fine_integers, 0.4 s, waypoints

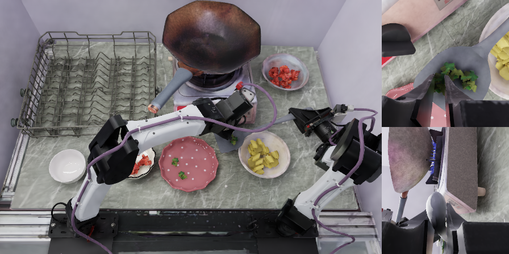R 347 -356 124, 88 48 -3, 5 -16 -99, 13. L 283 -124 110, 49 -34 -80, -57 -82 0, 14. Camera -179 23 956, 48 -4 -87, -1 -100 4
34738,-35636,12354,-15198,7395,-9422,1252,28267,-12381,11044,26893,-8408,8950,1412

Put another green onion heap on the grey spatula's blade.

34762,-35666,12333,-15219,7298,-9360,0,28186,-12450,10973,26880,-8300,9003,2764
